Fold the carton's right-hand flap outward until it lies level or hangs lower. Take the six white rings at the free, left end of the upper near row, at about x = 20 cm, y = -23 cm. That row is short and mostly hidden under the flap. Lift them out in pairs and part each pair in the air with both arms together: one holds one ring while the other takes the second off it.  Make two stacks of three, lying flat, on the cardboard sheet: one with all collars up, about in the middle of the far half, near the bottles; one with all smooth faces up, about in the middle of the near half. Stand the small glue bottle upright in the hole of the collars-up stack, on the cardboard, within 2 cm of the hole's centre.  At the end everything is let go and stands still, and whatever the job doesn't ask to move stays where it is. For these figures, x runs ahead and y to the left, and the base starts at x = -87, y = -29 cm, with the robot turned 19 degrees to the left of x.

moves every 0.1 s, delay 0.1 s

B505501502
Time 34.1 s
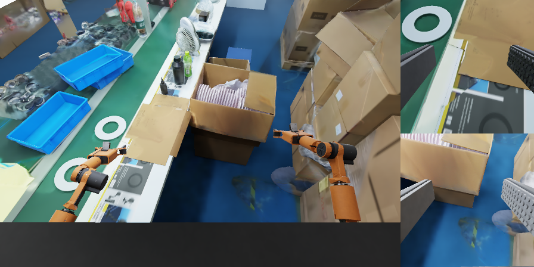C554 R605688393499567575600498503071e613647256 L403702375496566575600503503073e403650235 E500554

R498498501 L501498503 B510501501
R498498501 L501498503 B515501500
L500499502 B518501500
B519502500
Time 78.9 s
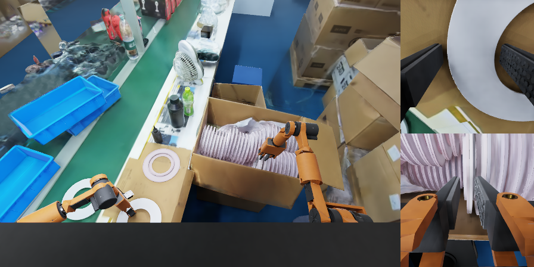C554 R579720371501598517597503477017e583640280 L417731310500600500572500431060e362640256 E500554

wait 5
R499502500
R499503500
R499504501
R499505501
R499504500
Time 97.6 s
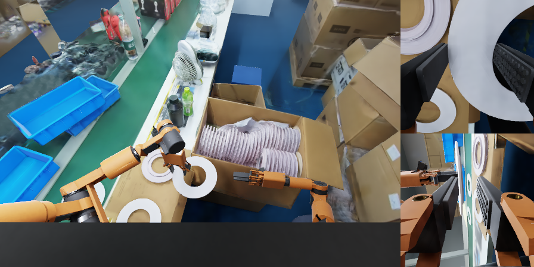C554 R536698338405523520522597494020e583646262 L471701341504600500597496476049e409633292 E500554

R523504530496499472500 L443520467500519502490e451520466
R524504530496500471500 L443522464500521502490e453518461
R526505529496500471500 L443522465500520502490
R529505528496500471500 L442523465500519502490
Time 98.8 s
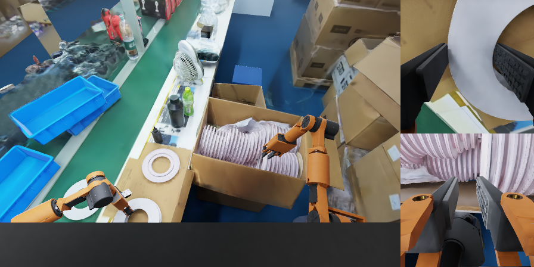C554 R580708367492598517597512478020e581640278 L416724309499600499572500431049e360638258 E500554

R511528507500501494500
R505527505
R502524505 Le503503496
R500513503 Le503503496
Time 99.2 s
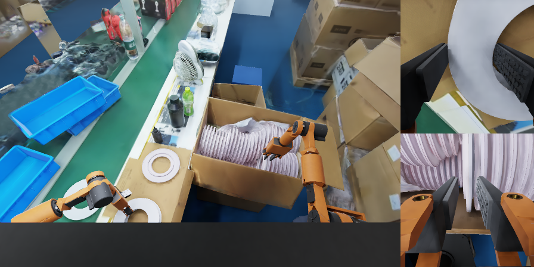C554 R584718369501598517597503477020e582640278 L416724309499600500572500431049e360638258 E500554

R500503501
hold
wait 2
L501506500
L502512501
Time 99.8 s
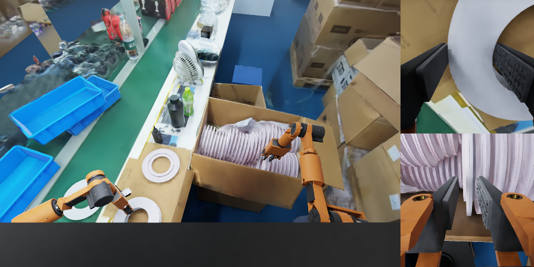C554 R584720370501598517597503477020e582640279 L416724310500600500572500431049e361639257 E500554

L501512501
L501510500
L500505500500500500514
L500501500500500500514
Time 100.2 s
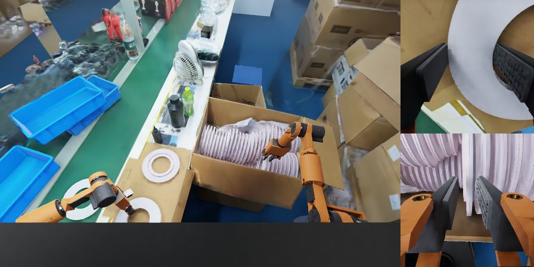C554 R584720370501598517597503477020e582640279 L417727310500600500572500430049e362639257 E500554

L500500500500500500513 B500500500
L500500500500500500506
L501502500
hold
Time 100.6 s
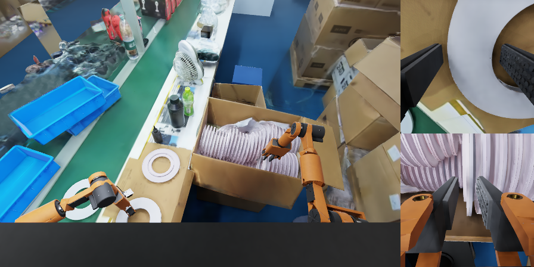C554 R584720370501598517597503477020e582640279 L417727310500600500572500430061e362639257 E500554

hold
hold
R500502500499501496500
R500504500498501491500
R499504500498501490500
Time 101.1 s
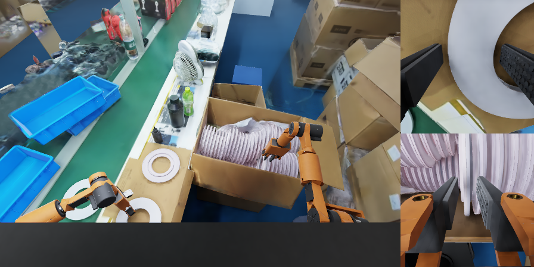C554 R585721370505599516597499476020e581639280 L417728310500600500572500430061e362639257 E500554

R499504501498502491500
R499504501498501490500
R499503501498501489500
R499503502497502489500
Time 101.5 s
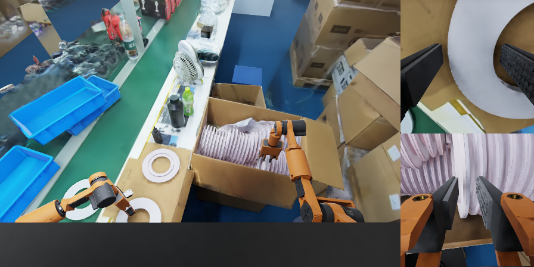C554 R585723370520597513595484473020e577637283 L417728310500600500572500430061e362639257 E500554

R499503502498501492500
R499502502499500496500
R500504501
R500503501
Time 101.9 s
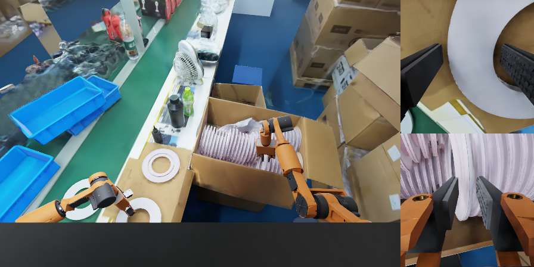C554 R584724370530595510593474472020e573634287 L417728310500600500572500430061e362639257 E500554

R499502501
R497502501
R497501501
R498501501
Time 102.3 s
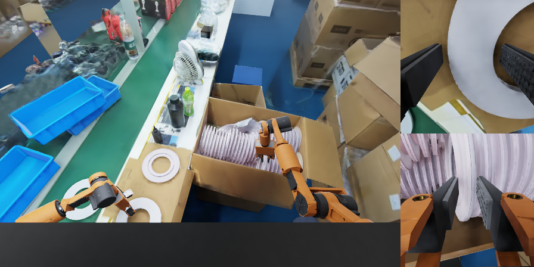C554 R584725370530595509592474472020e574634288 L417728310500600500572500430061e362639257 E500554

R499503500502498507500
R500504501504497514500
R502505498502499509500
R501502499
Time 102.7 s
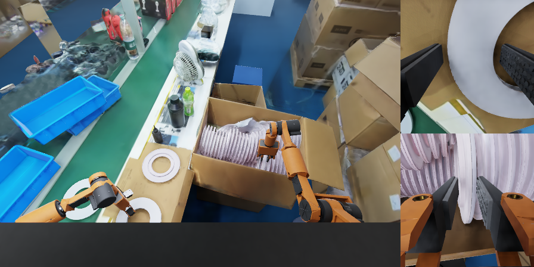C554 R584726371519597513595485474020e576636285 L417728310500600500572500430061e362639257 E500554

hold
hold
hold
R500504500502499506500
R501507501503498513500
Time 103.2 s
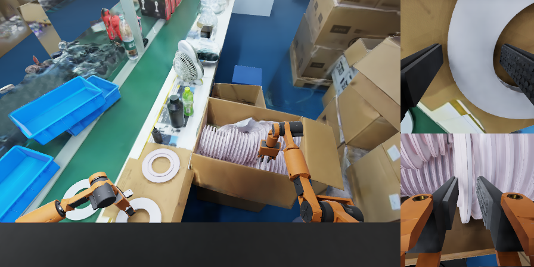C554 R583726371516598514596488475020e578637284 L417728310500600500572500430061e362639257 E500554

R504510500502499512500
R503510502502500508500
R501506501501500504479
R501502499500500501479
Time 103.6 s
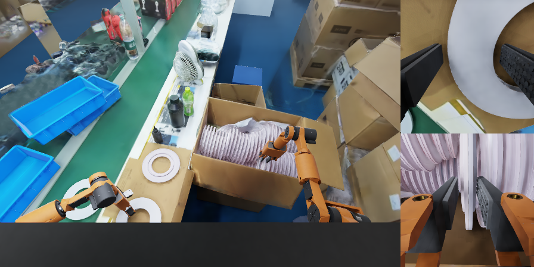C554 R584729372502598518597502476017e582639281 L417728310500600500572500430061e362639257 E500554

R500501500500500500487
R499501500500500500492
R500500500500500500492
R500500500500500500492
R499492501 L500493501
R500483503 L500486501
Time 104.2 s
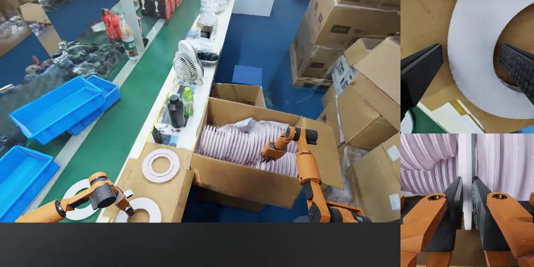C554 R584729372502598518597502476008e583639281 L417727310500600500572500430061e362639257 E500554

R500473504499499501492 L507479503500497500463
R501467507499498502492 L514475507500495500463
R502455511498498504492 L523471511500492500473
R502445514497498505492 L528469514500490500493
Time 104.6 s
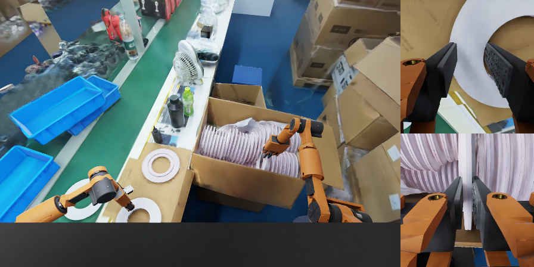C554 R584717374499599516598504478008e583637284 L420718311499600499576500435025e365640260 E500554

R499450513499497513492 L533467516500489499505
R495459511500497521492 L535465517501488499500e543508520
R494467507500499526492 L537465518501488500500e547506521
R492472505500499528492 L537465518500488500500
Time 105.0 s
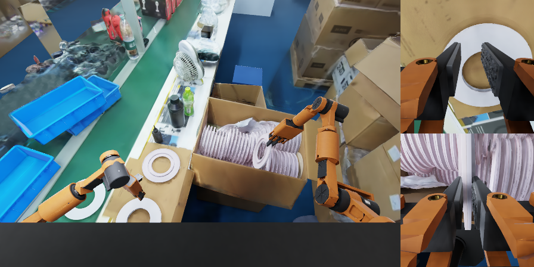C554 R582698379476596514595527482008e589631293 L434704318500600500586500449023e380643268 E500554

R490476502501499528492 L536465518500488499500
R487479499502499528492 L537465518500488499500
R482487493503499528492 L538466518500489500500
R478492488503499528492 L539468518501490500500
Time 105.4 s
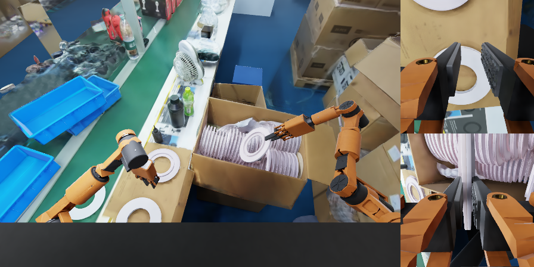C554 R576688379438577515576563486008e599628296 L449690325500600499594500466023e400642279 E500554

R471501478503500529492 L541472520501491499500
R466507473504500529492 L542476521500493499500
R459512466504500527492 L542481520500496500500
R455511463504501526492 L543485520500497500500
